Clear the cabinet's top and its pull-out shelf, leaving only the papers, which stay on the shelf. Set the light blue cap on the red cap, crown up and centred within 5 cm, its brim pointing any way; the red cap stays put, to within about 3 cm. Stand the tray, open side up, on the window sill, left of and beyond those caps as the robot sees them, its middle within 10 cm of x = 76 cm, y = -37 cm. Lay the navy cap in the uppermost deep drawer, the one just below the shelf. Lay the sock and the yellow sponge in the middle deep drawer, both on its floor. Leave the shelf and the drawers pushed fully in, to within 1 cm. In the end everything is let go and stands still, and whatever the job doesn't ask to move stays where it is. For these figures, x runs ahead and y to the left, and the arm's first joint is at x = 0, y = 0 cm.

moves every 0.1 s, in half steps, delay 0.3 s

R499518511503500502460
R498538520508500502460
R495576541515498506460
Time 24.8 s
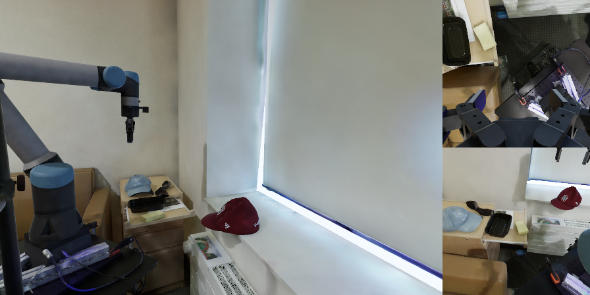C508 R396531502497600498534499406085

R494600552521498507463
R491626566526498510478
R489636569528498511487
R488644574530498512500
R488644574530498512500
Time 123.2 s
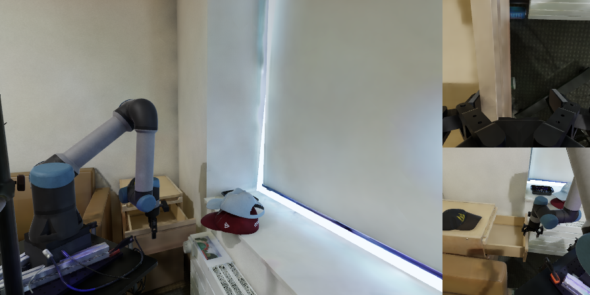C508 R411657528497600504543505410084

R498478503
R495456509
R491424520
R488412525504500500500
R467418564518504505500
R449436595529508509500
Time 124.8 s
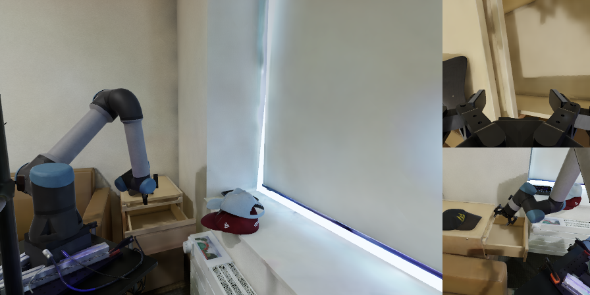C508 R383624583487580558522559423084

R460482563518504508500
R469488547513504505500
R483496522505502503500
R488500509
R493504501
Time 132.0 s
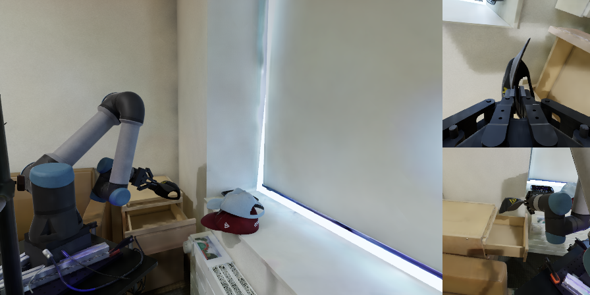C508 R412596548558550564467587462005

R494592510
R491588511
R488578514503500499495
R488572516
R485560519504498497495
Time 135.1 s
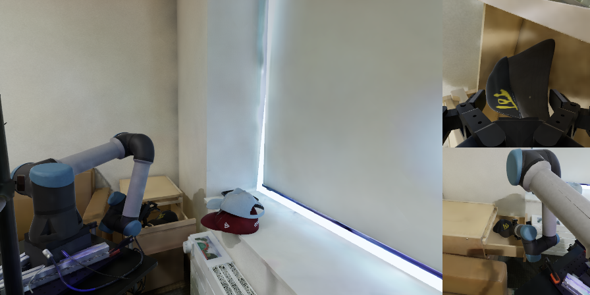C508 R406652562551564557458577451084

R499536502492500507500
R501530503494500506500
R499520497492498507500
R493518492487496511500
R490516490483494514500
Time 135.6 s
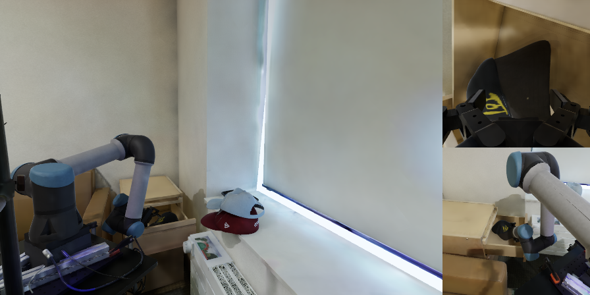C508 R406663564545573551452569445085

R491516491483494514500
R490512490483494514500
R491506488483494514500
R486476483488496509500
R484450480494498506500
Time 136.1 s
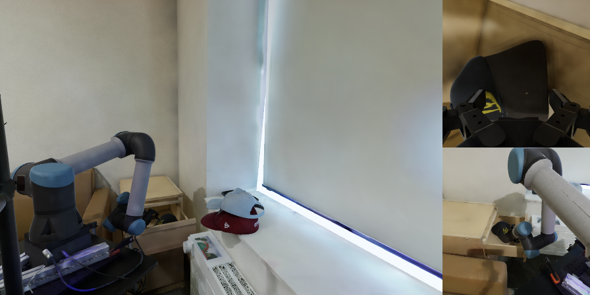C508 R403668561536583544448556435085

R486422476497504510500
R489414475496510516500
R506414481492522530500
R519424487491530541500
R532428493489538551500
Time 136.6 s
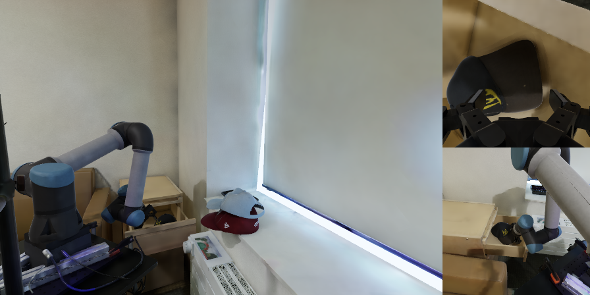C508 R399657556527589537443546432085

R532428493489538553500
R531434494490534547500
R527444497490528538500
R519460499494520527500
R516470500496516519500
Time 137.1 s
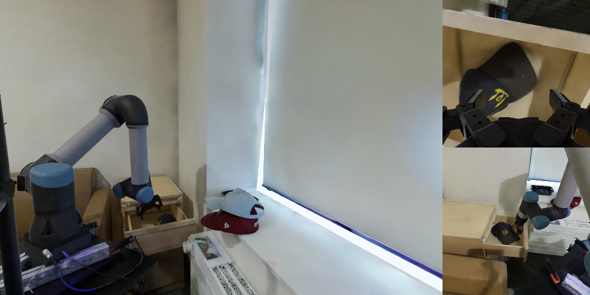C508 R403642553500597524416513448085

R511484501501508507500
R511490501
R506494501
R506496501
R503496502
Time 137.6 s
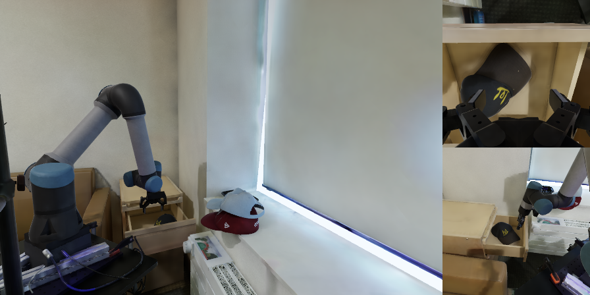C508 R405637553489597522410500456085

R505496503
R504496500
hold
hold
hold
hold
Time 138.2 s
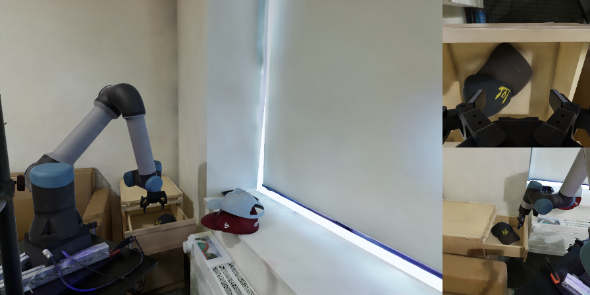C508 R406636553490597522410500457085

R508506482
R516510463
R531520428
R538526407
R542538397
R539546402
R525560436
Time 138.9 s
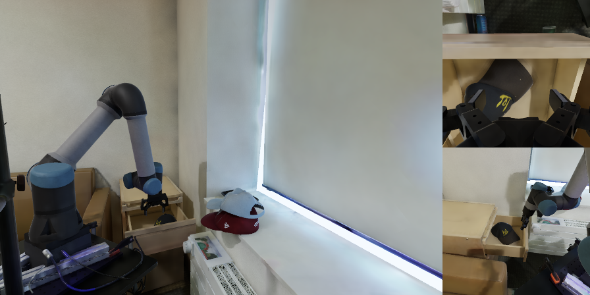C508 R411639542490597522410501457085

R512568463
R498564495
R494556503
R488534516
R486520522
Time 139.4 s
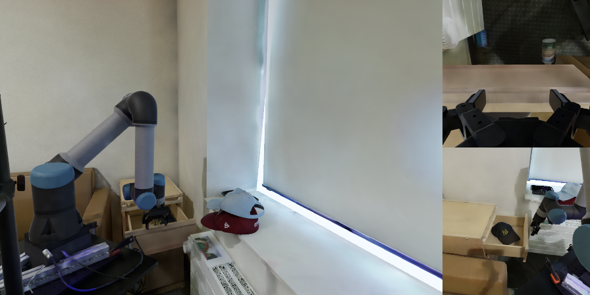C508 R416651529490597522410501457085

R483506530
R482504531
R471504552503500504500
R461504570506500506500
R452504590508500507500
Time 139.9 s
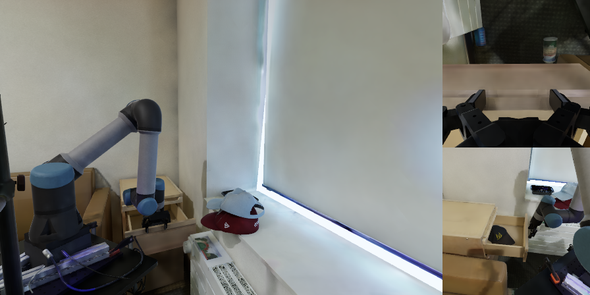C508 R414655534490597522410501457085

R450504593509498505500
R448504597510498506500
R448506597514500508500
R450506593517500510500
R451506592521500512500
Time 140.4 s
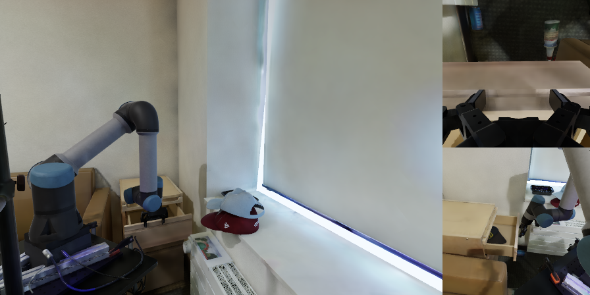C508 R405655553487595528410500457085

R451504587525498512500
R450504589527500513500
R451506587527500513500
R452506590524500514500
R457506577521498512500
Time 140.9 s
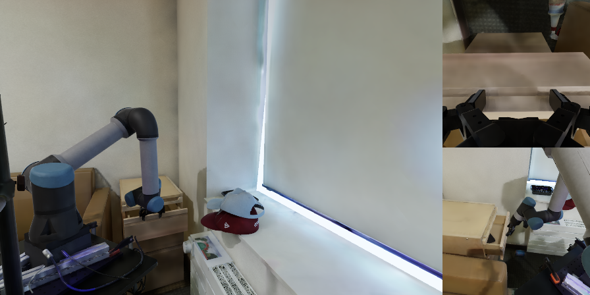C508 R395655573479587544410500457085

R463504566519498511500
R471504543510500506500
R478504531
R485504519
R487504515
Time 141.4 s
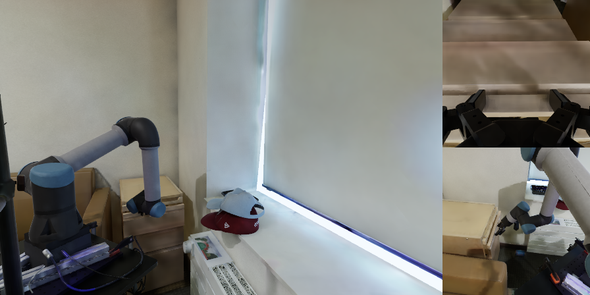C508 R387656590472577558410500457085

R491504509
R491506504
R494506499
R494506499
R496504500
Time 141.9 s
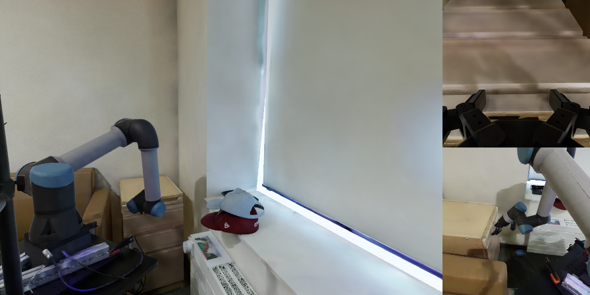C508 R386656593473577558410500457085

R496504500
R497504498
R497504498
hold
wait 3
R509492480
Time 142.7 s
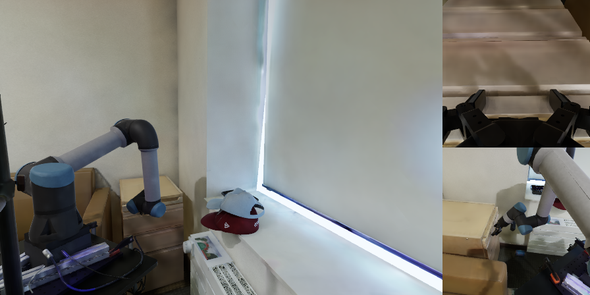C508 R385656593472577557410500457085

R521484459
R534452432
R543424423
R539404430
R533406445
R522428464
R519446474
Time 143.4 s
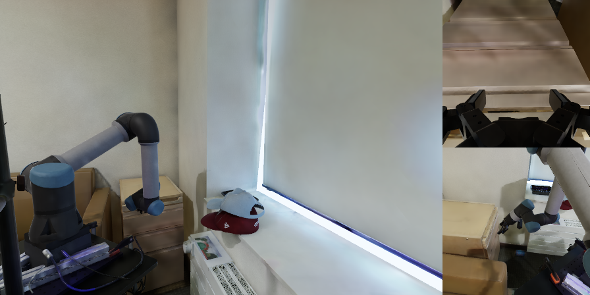C508 R390648581472577557410499457085

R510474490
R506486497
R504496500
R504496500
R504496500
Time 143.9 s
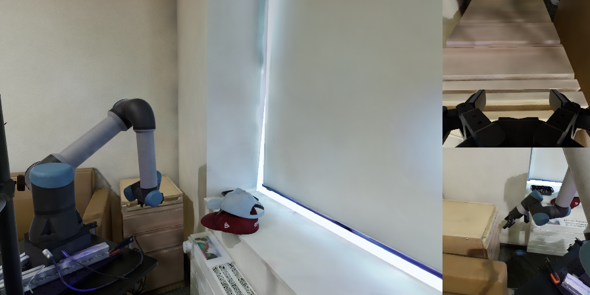C508 R394636574472577557410499457085

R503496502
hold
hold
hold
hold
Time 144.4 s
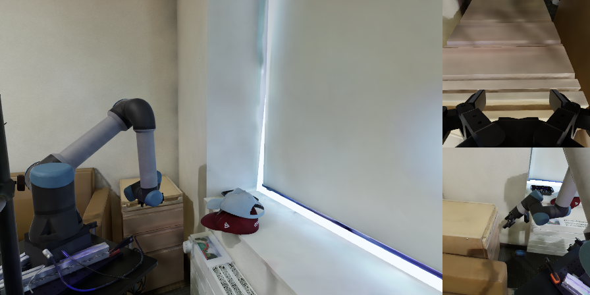C508 R394635574472577557410499457085

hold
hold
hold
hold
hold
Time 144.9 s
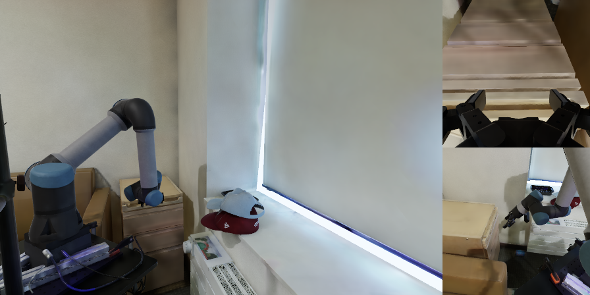C508 R394635574472577557410500457085

hold
hold
hold
hold
hold
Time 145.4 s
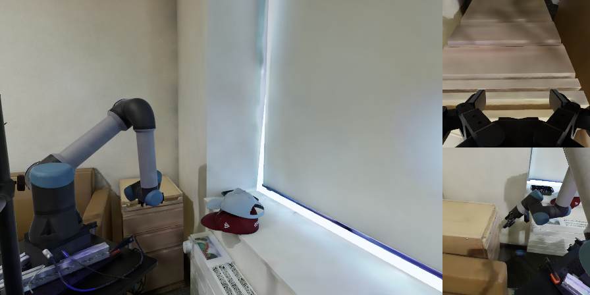C508 R394635574472577557410500457085

done
